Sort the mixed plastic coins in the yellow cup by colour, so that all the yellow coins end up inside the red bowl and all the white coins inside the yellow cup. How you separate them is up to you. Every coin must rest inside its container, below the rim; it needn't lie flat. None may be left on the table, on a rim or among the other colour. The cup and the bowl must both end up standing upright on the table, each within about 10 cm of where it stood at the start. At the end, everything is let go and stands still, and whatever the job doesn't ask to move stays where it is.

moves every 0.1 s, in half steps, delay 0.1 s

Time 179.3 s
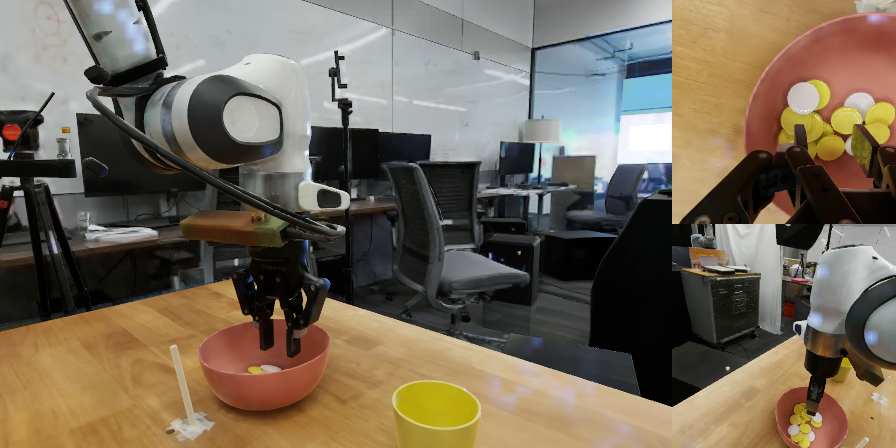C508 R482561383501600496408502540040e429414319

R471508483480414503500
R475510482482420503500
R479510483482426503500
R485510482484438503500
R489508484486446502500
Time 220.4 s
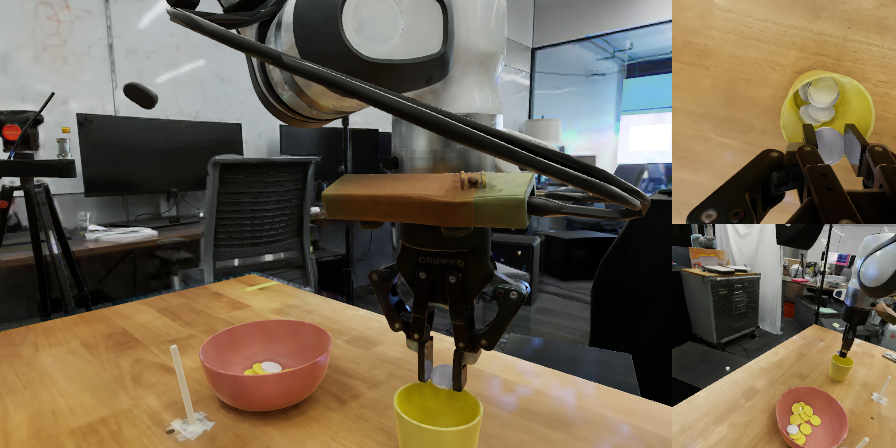C508 R525549344502600500415502553028e438413306

R489500494
R489500494
R491500493
R491498495
R493496497
R496494499
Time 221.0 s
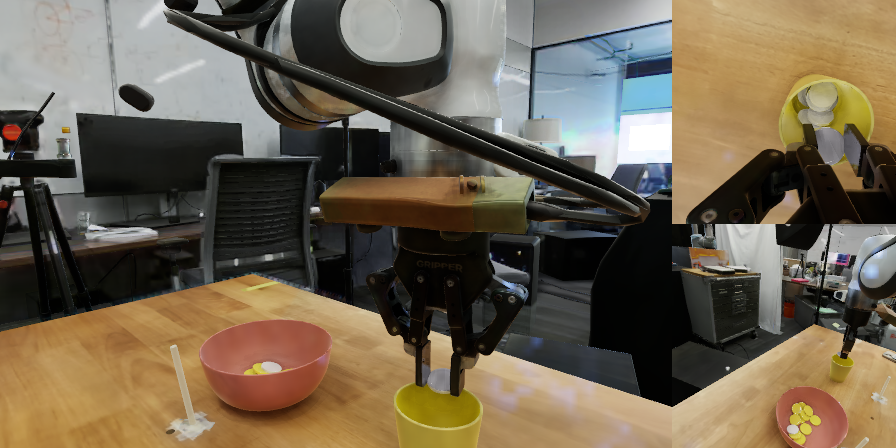C508 R525550343501600500415501552028e438413306

R496494501
R496494501
R496494501
R496496499
R496496499
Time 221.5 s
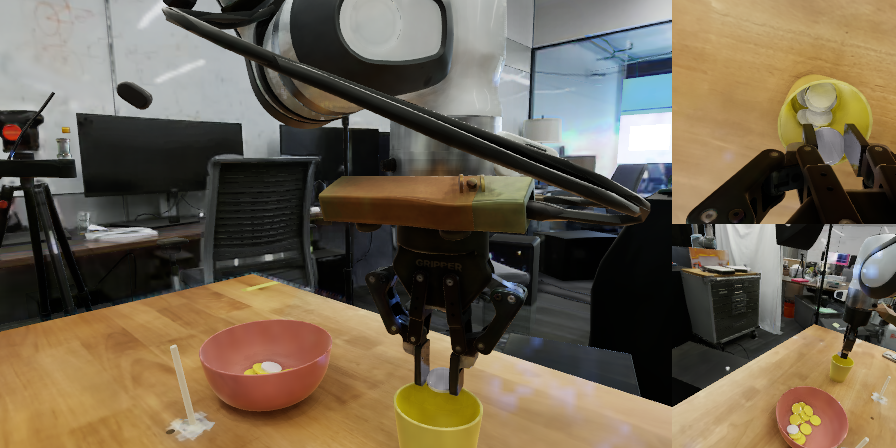C508 R524549343501600501415501552028e437412305

hold
hold
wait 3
R504518501
R507532503
R506554501
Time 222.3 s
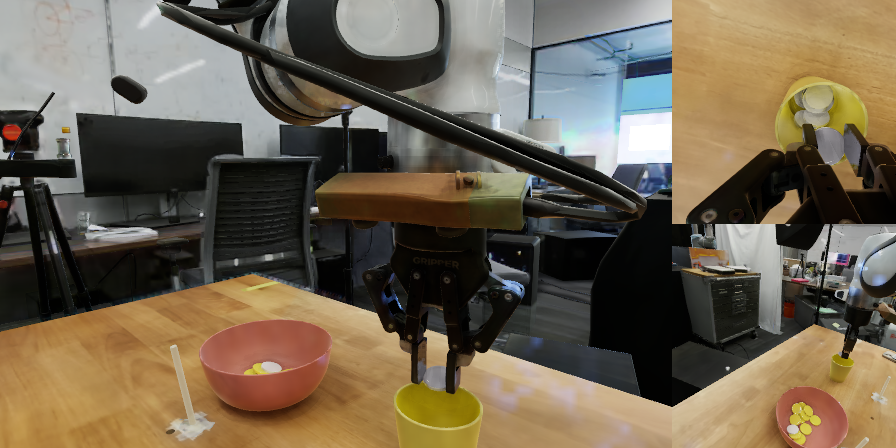C508 R523550343500600500415500552028e438413305

R509574503
R513574504
R517570505
R519550507
R521530507
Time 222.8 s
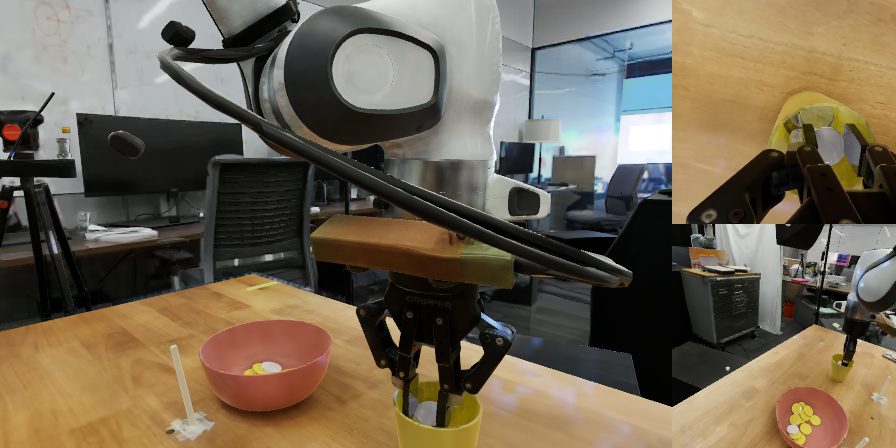C508 R521559342498600500415499552028e441415307

R524518508501500494514
R524512510501500494506
R524512510501500494506
R522512509
R519512507
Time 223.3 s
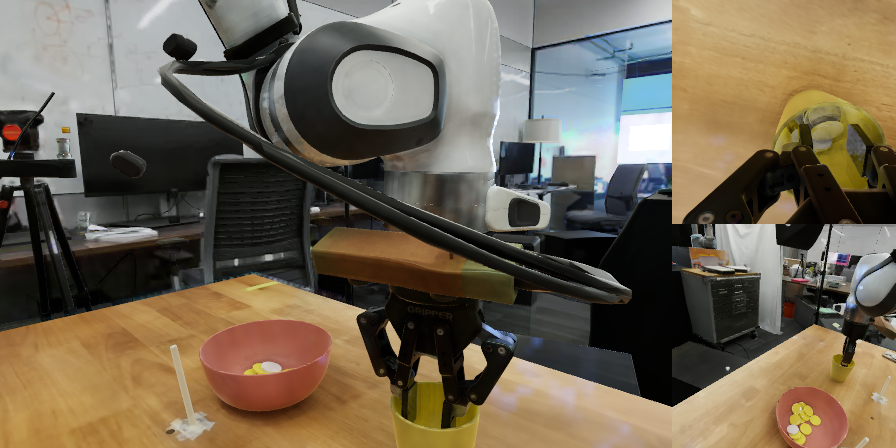C508 R523560342500600500415500552034e442417308

R513512506
R509508505
R505504503
hold
hold
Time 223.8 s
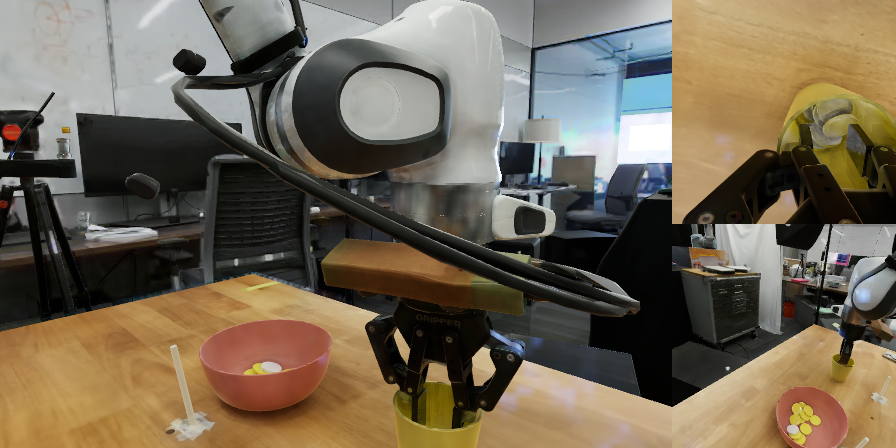C508 R525562343501600500415501552034e443418309

R489474496
R478454491
R475410498
R472370501
R438390541511498504500
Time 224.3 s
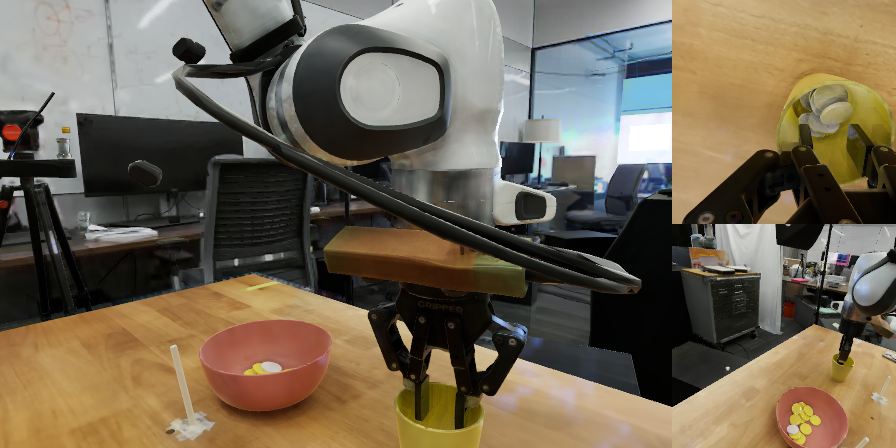C508 R526555345503600502414501552034e440416308

R405426577519498507500
R376476606526498510500
R362510622528496510500
R369526625530494507500
R377528624529494505500
